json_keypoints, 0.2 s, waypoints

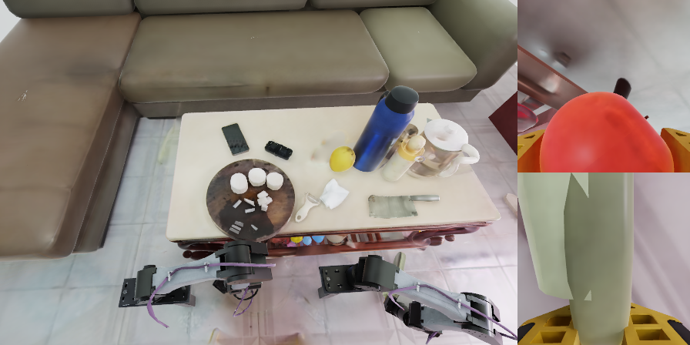R -59 -587 72, 35 -17 -92, -52 -85 -4, 16. L 82 123 189, 36 23 -90, -74 66 -13, 70. Camera -107 -3 1290, 53 -3 -85, -6 -100 0
{"right": {"points": [-101.5, -566.5, 181.9, -49.6, -571.8, 72.3, -68.6, -602.6, 70.8]}, "left": {"points": [38.8, 96.4, 297.7, 49.4, 153.3, 183.5, 115.4, 93.7, 195.1]}}

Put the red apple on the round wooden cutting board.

{"right": {"points": [-101.5, -566.4, 181.9, -53.7, -578.4, 72.0, -64.5, -595.8, 71.2]}, "left": {"points": [27.4, 92.3, 387.0, 12.0, 142.3, 271.3, 90.7, 116.8, 279.6]}}
